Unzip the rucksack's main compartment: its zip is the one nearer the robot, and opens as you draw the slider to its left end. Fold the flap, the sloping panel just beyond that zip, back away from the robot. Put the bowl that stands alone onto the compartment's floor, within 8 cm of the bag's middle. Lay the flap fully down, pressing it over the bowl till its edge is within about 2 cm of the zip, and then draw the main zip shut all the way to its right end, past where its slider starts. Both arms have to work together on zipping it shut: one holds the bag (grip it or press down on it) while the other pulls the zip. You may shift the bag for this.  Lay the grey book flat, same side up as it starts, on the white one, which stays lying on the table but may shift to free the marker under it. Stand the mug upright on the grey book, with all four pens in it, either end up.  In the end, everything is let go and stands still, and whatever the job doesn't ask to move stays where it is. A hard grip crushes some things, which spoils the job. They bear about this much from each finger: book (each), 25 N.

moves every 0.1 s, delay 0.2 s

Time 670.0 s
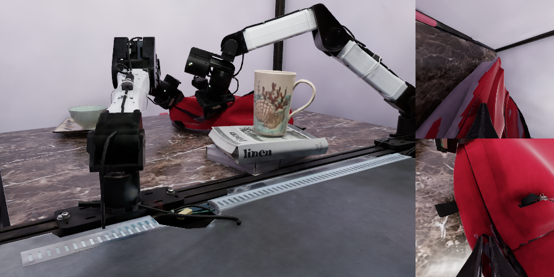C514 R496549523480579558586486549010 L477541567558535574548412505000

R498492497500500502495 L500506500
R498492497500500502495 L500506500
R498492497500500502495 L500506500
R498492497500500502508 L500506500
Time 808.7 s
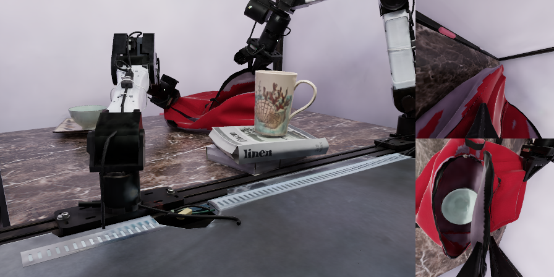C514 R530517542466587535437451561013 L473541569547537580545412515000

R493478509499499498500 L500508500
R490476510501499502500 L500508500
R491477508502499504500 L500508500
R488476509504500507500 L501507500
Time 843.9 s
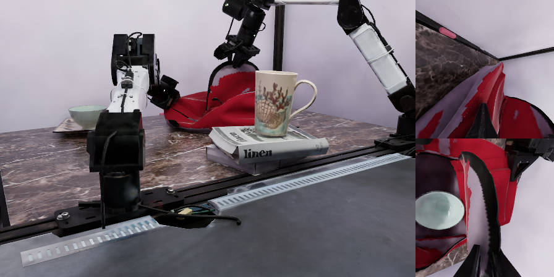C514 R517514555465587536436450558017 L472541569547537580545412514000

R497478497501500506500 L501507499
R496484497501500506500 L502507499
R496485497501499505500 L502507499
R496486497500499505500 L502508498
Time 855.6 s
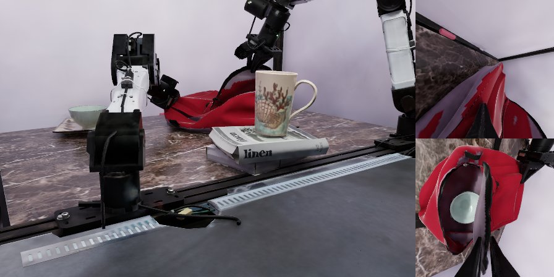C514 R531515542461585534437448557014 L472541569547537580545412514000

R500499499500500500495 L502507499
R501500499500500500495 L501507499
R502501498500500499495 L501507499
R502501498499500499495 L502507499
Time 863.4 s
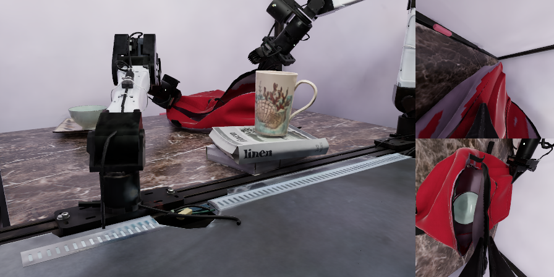C514 R538516537447572546447431549010 L474541569549536580545411513000

R500504501 L495507500498497501500
R500504501 L495507500498497501500
R500504501 L495507500498497501500
R500504501 L495507500498497501500
R500504501 L495507500498497501500
R500504501 L495507500498497501500
R500503501 L495507500498497501500
R500503500 L495507500498497501500
L495507500498497501500
L495508500497497501500
L495508500497497501500
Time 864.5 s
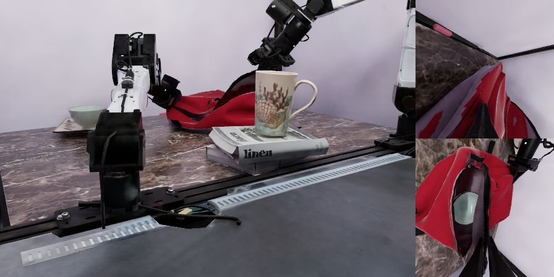C514 R537517537448572545447431549010 L474541569549536580545411513000

L495508500497497501500
R497497502503500503500 L495508500497497501500
R494494503505501507500 L495508500497497501500
R496495502506501508500 L495508500497497501500
R497493500506501509500 L495508500498497501500
R499490498507501509500 L494507500498497501500
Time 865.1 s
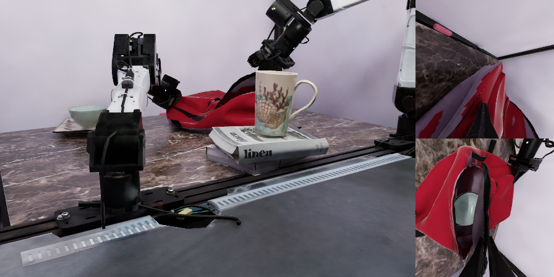C514 R537520537447572546447430549010 L474541569549536579545411513000

R501488497507500508500 L494507500498497501500
R501488497506500508500 L494506500498497501500
R501489497505500507500 L494507500498497501500
R502489497505500506500 L494506500498497501500
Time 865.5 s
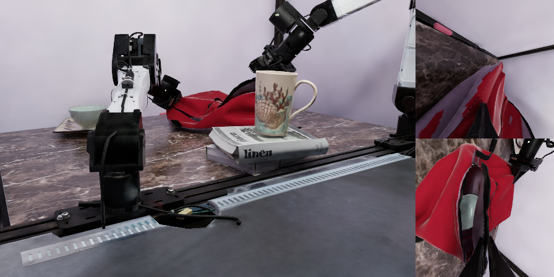C514 R538522536445568548450427547010 L474541569549537579545411513000

R502490497505500505500 L494507500498497501500
R503492496505500504500 L495507500498497501500
R504493496504500504500 L494507500498497501500
R504493496504500503500 L494507500498497501500
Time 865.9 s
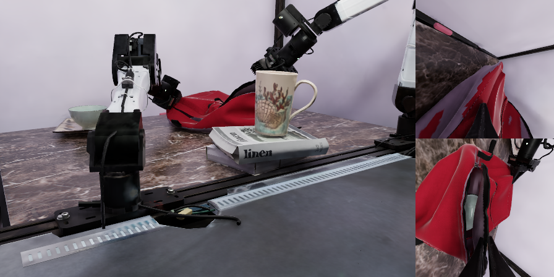C514 R539523535443565549453424545010 L474541569549537579545411513000

R505494496504500502500 L494507500498497501500
R506496495503500501500 L494507500498497501500
R506497495503500501500 L494506500498497501500
R506496495 L494507500498497501500
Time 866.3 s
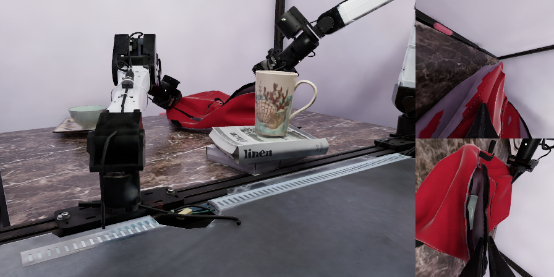C514 R539524535441564550454423544010 L474541569549537579545411513000

R505495496 L494507500498497501500
R504494496 L494507500498497501500
R504494496 L495507500498497501500
R505494496 L494507500498497501500
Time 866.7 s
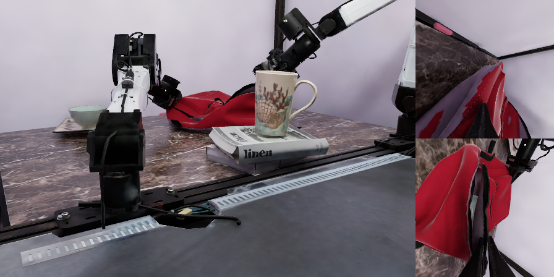C514 R540524535441563550455422544010 L474541569549537579545411513000

R505494496 L494507500498497501500
R504494497 L494507500498497501500
R502494498 L493507500498497501500
R502496499 L493507500498497502500
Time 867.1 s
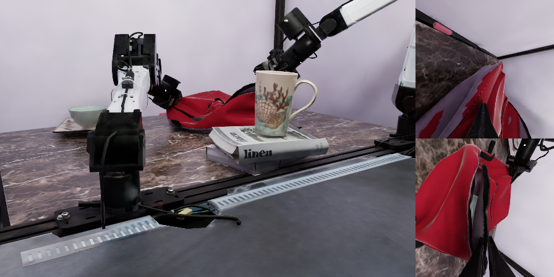C514 R540524534441562551455422543010 L474541569549536579544411513000

R501498499 L493507501498496502500
L493507501498496502500
L492507501498496502500
L491507501498496502500
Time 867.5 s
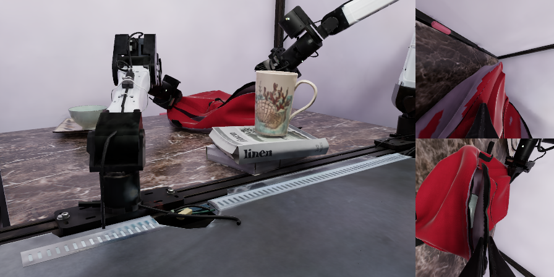C514 R541523534441562552455422542010 L475541569549536579544411513000

L491507501498496502500
R510509495496499494500 L491507501498496502500
R521518489492499489500 L492508501498496502500
R527523487491499486500 L491507501498496502500
R520516491486500480500 L490508501498496502500
R511509496482500475500 L487508501497495502500
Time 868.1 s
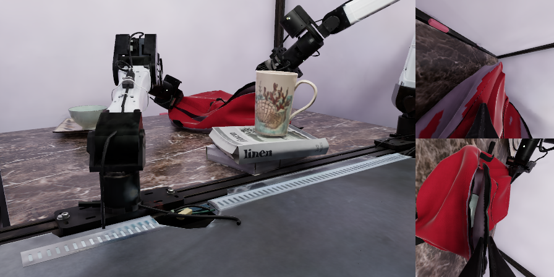C514 R543523533443565551452424544010 L478541569551536578544411512000

R502503502477499470500 L483508502497494502500
R499503505474499469500 L482508502497494502500
R494505508477498473500 L482508502497494502500
R491505510481498478500 L482508502497494502500
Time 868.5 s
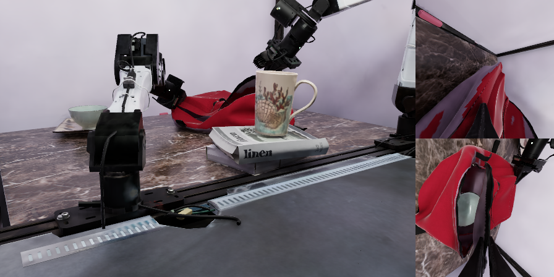C514 R540517535455578542442438553010 L479541568552536578544411511000

R496510505485498484500 L482508502497494502500
R490507509491498491500 L482508502498494502500
R485505512495498497500 L482508502498494502500
R479502517497499500500 L482508502498494502500
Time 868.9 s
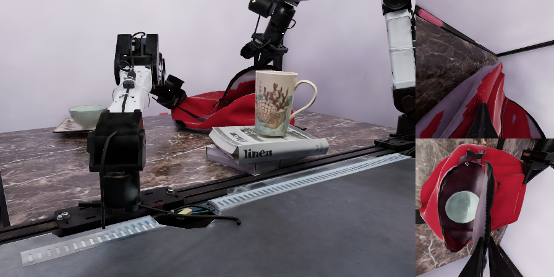C514 R535514539466588533435453559010 L479541568552536578544411512000

R480503515497499501500 L482508502498494502500
R474498520500501506507 L482507503498494502500
R470493523502502510500 L482506503498494502500
R468492526503502512500 L482506503498494502500
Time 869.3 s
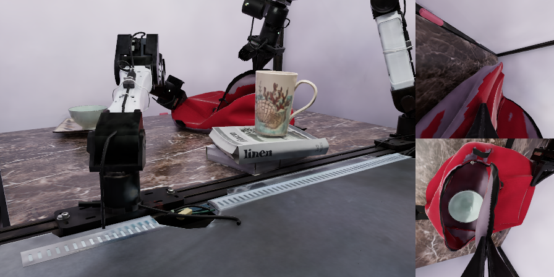C514 R535516540473592529429461559006 L479541568552536577544411512000

R467492526503502513507 L482506503498494502500
R468494525503502512500 L482506503498494502500
R468495525503502512500 L482506503498494502500
R467496525503502512500 L482506503498494502500
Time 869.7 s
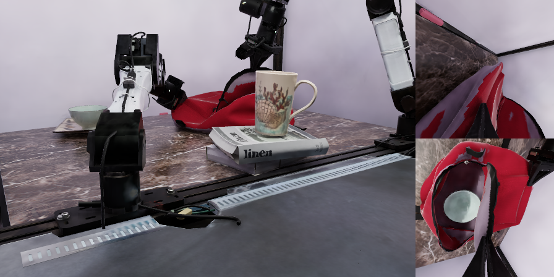C514 R533515542471591530430459559004 L479541568552536577544411512000

R467498525503502512500 L482506503498494502500
R466499526504502512500 L482506503498494502500
R466499527504502512500 L482506503498494502500
R467499526504502512500 L482506503498494502500
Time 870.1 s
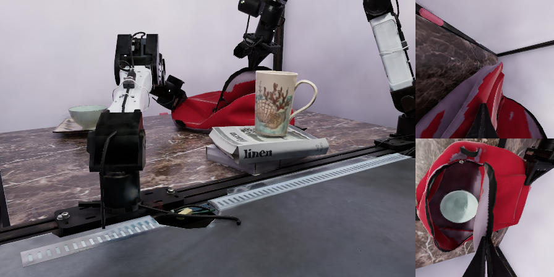C514 R531514543471591530431458559004 L478541568552536578544411512000

R468500524504502512500 L482506503498494502500
R469500523504501512500 L482506503498494502500
R469501523503501512500 L483505503498494502500
R469500523504501512500 L483505503498494502500
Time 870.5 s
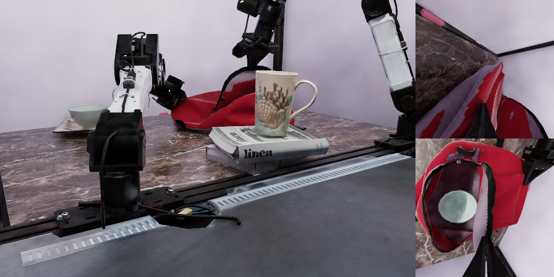C514 R531514544471591531431458559004 L478541568551536578544411512000

R470500521504501511500 L483505503498494502500
R473501517503500510500 L483505502499495502500
R477503512503500508500 L484505502499495502500
R480504508502499507500 L485504502499495501500
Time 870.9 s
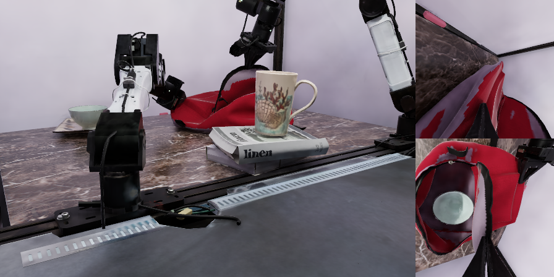C514 R528513547467589532434454560005 L478542568550537578545412513000

R483504505501499505500 L486504502499496501500
R484505504501499505500 L486504502499496501500
R485505503501499505500 L486504502499496501500
R486505502501498504500 L486504502499496501500
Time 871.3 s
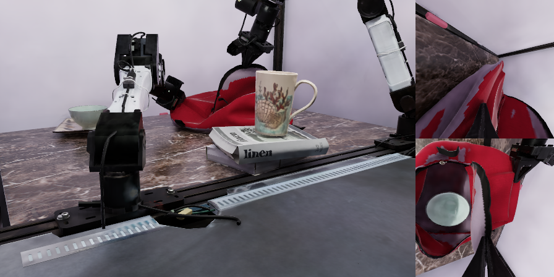C514 R527512549466588534436452560005 L477542568550537578545412513000

R486506502501498504500 L486504502499496501500
R486505502501498504500 L486504502499496501500
R486505502501498504500 L486504502499496501500
R486505501501498504500 L486504502499496501500
R486506501501498504500 L486504502499496501500
R486505501501498504500 L486504502499496501500
R487505502501499504500 L486504502499496501500
R487506502501499504500 L486504502499496501500
R487506502501499504500 L486504502499496501500
R487506502501499504500 L486504502499496501500
R487506502501499504500 L486504502499496501500
R487506502501499504500 L486504502499496501500
R483507505502498505531 L486504502499496501500
R479507508503498507531 L486504502499496501500
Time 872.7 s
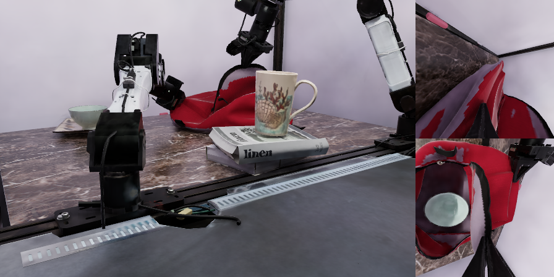C514 R526512549465588534436452560005 L477542568550537578545412513000

R481507508502499505521 L486504502499496501500
R487494507502500505500 L486504502499496501500
R487482509503501507500 L486504502499496501500
R486476511503501508500 L486504502499496501500
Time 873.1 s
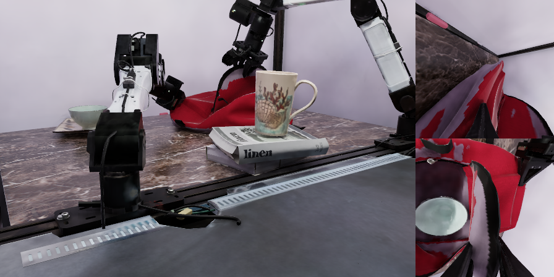C514 R523521550467589532433454558035 L477542568550537578545412513000

R489476511503502506500 L486504502499496501500
R494479509502502504500 L486504502499496501500
R505473501500503501500 L486504502499496501500
R515465494499503500500 L486504502499496501500
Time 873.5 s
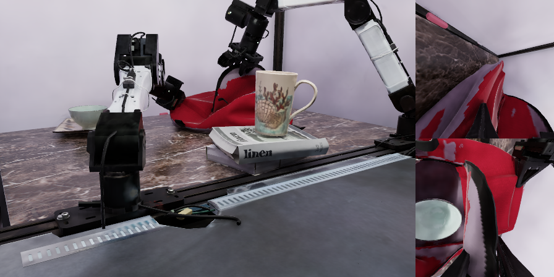C514 R519521553466588532433453558035 L477542568550537578545412513000

R516454491500503502500 L486504502499496501500
R513447490501503505500 L486504502499496501500
R516450484501503507491 L487504502499496501500
R520454478501504509491 L486504502499496501500
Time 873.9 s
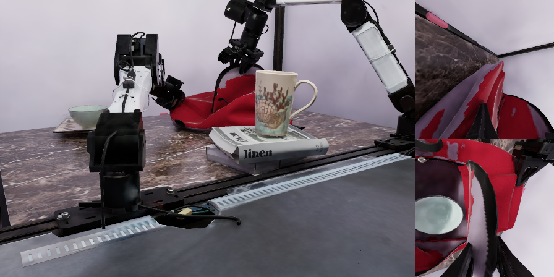C514 R521516552468590531432456558035 L477542568550537578545412513000

R526464474500503508482 L486504502499496501500
R526468470499503508483 L486504502499496501500
R515478477499502508485 L486504502499496501500
R505489483500502507489 L486504502499496501500
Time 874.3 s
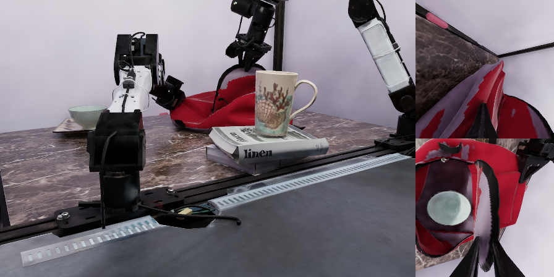C514 R529513548471591529431459560014 L477542568550537578545412513000

R500497489500502506492 L486504502499496501500
R498499492500502505500 L486504502499496501500
R497502493500500504500 L486504502499496501500
R497504493500499503500 L486504502499496501500
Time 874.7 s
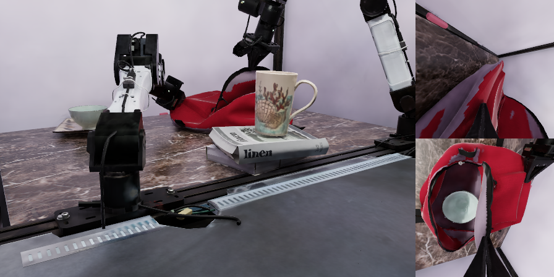C514 R532514545470591528434459563002 L477542568550537578545412514000

R497506493500499502499 L487504502499496501500
R497509493499498501499 L487504502499496501500
R497511493 L487504502499496501500
R498514493499498499499 L487504502499496501500
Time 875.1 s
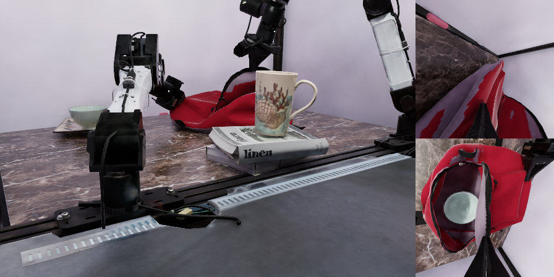C514 R532514545470591528435459563002 L477542568550537578545412514000

R498515493498498499499 L487504502499496501500
R498515493498498498499 L487504502499496501500
R498515493498498498499 L487504502499496501500
R497515493498498498499 L487504502499496501500
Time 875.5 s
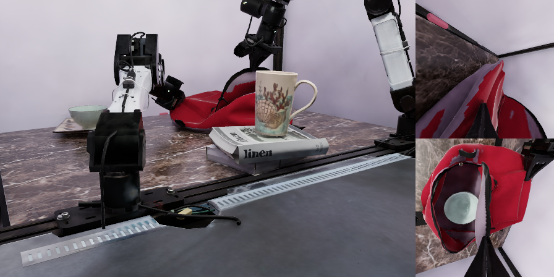C514 R533515544469591529435458564002 L477542568550537578545412514000

R497515493498498498499 L487504502499496501500
R497515493498498498499 L487504502499496501500
R498515493498497498499 L487504502499496501500
R497515493498497498499 L487504502499496501500
R497515493498497498499 L487504502499496501500
R497515493499497498499 L487504502499496501500
R497514493499497498499 L487504502499496501500
R497514493499497498499 L487504502499496501500
R497514493499497498499 L487504502499496501500
R497515493499497498499 L487504502499496501500
R503508491499496498499 L487504502499496501500
R508501489500496497499 L487504502499496501500
R507491490502496500499 L487504502499496501500
R506482491503497503499 L488504502499496501500
R506481489505497506499 L488504502499496501500
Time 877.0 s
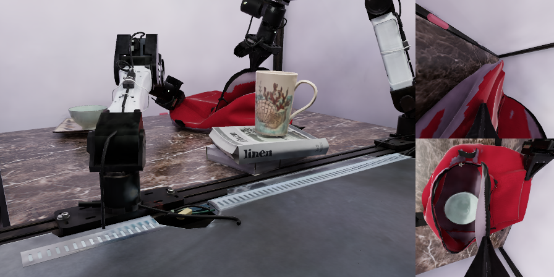C514 R533515544469591529436458564002 L477542568550537578545412514000

R507480486506497509499 L488504502499496501500
R506487486506496509499 L488504502499496501500
R502492486506496509499 L488503502499496501500
R501500488505495505499 L488504502499496501500
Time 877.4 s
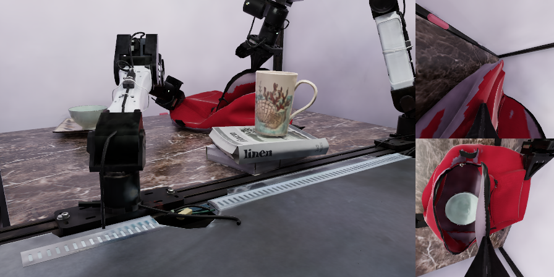C514 R534516544466589530437455563001 L477542568550537578545412514000

R500508489503495502499 L488503502499496501500
R498510493501495499499 L488504502499496501500
R496513496500495497499 L488503502499496501500
R492512500500495496499 L488503502499496501500
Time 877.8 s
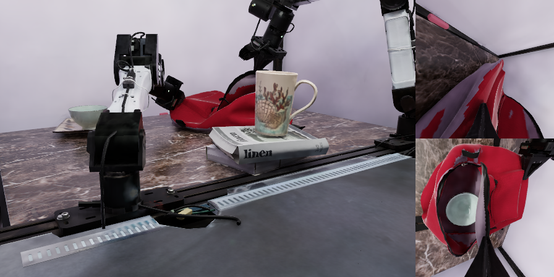C514 R535517543463587533439451562001 L477542568550537578545412514000

R488511505500495496499 L488503502499496501500
R483509509501495497499 L488503502499496501500
R481507511501495499499 L491503501499497501500
R479505512502496500500 L495503500
